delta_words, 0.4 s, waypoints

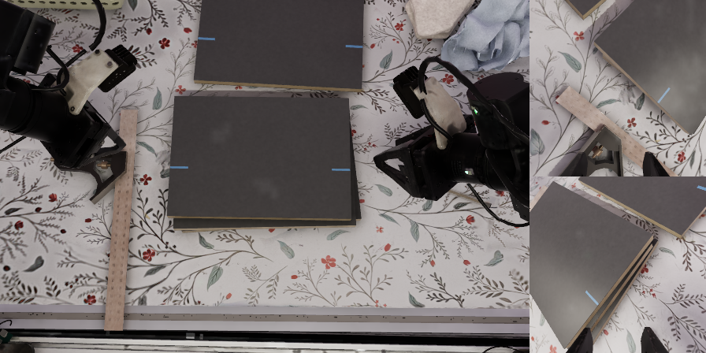R 154 790 278, -64 70 33, 70 36 61, 39. L -208 782 301, 45 88 12, 63 -23 -74, 41. Camera 875, -1 95 30, 100 1 0

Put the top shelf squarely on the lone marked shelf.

R left 38 up 12 away 24 tipnear 14 cw 23 tipleft 3 open 1 L right 56 up 7 away 8 tipnear 6 ccw 31 tipright 15 close 1
